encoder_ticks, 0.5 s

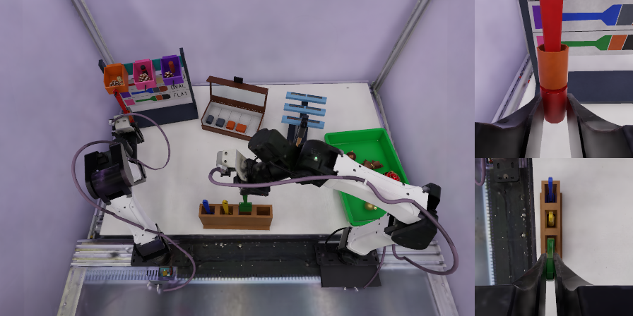R joints 65 82 90 -55 -15 -18, 122 33 290, 1 71 -70, 100 -2 0, 7. L joints 21 112 38 77 11 0, 463 454 131, 98 18 4, 18 -98 -1, 25. Camera -157 29 973, 48 2 -88, 0 -100 -3
2788,2980,3072,1417,1875,1843,7,2292,3326,2476,2928,2178,2047,25

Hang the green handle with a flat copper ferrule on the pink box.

2780,2984,3077,1416,1871,1841,0,2290,3326,2476,2931,2176,2040,0
